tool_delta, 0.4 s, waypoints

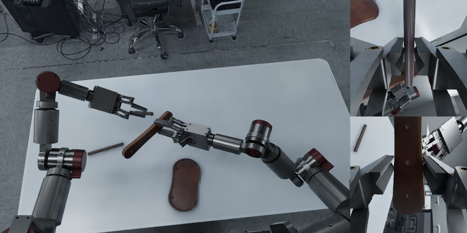R -77 896 369, -88 31 37, -18 -92 35, 39. L -150 924 443, 83 56 -6, 27 -31 91, 14. Camera 1239, -2 91 42, 100 2 0

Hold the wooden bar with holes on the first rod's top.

R512533503491503484461 L500500500500500500486
